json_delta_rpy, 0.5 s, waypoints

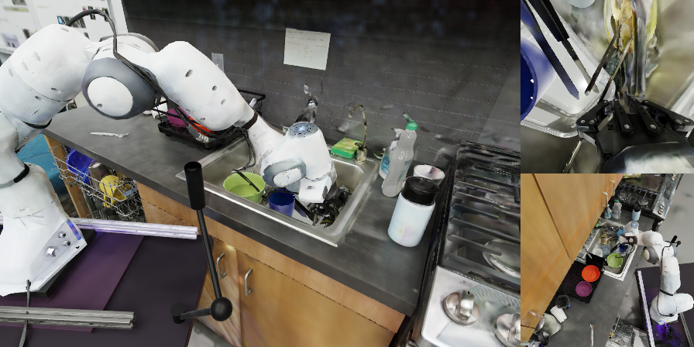R 780 184 63, 37 20 -91, 85 32 42, 19. Camera 594 -501 644, -5 84 -54, 100 7 1

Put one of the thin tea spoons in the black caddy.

{"arm": {"position": {"x": 0.5, "y": 0.4, "z": -1.5}, "rotation": {"roll": -0.5, "pitch": -0.1, "yaw": 0.0}, "grip": 0.00}}
